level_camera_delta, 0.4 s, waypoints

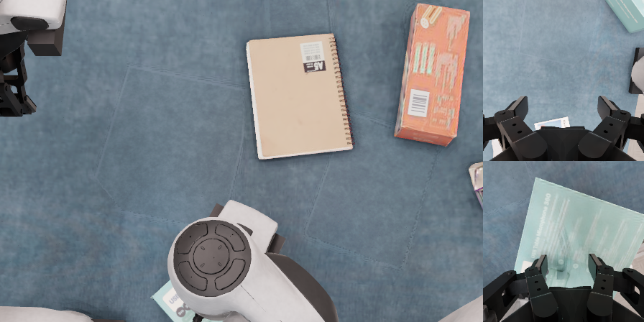R -24 890 81, 1 100 -1, 89 -1 -46, 52. L -249 702 322, 1 100 -1, -1 -1 -100, 85. Camera 1020, 0 96 29, 100 0 0

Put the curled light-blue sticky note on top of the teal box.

R500444501501499501533
